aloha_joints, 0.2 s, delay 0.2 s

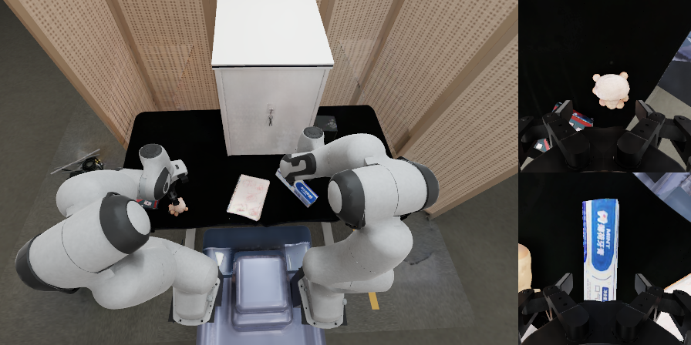R joints -6 3 16 -148 -1 151 106, 435 -170 93, -1 1 -100, -65 76 1, 85. L joints -19 -19 45 -164 31 148 12, 326 381 112, -1 6 -100, -85 -52 -2, 85. Camera -146 19 1122, 51 -1 -86, 2 -100 2
[-0.326, -0.330, 0.787, -2.862, 0.548, 2.578, 0.201, 1.00, -0.111, 0.058, 0.281, -2.584, -0.025, 2.629, 1.844, 1.00]

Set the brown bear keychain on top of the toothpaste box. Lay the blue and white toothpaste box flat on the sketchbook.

[-0.313, -0.396, 0.819, -2.898, 0.527, 2.553, 0.263, 1.00, -0.111, 0.099, 0.275, -2.568, -0.056, 2.658, 1.871, 1.00]
